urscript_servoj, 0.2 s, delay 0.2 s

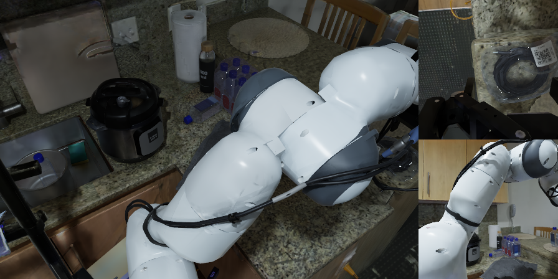R joints -32 30 22 -84 -13 122 11, 714 -190 433, 15 -5 -99, 32 95 0, 85. Camera -139 -229 1093, 53 47 -70, 66 -75 0
servoj([-0.5624, 0.5314, 0.3803, -1.4713, -0.2186, 2.1228, 0.1937])
rq_move(1)

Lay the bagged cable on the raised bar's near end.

servoj([-0.5616, 0.5322, 0.3808, -1.4651, -0.2183, 2.1208, 0.1943])
rq_move(0)
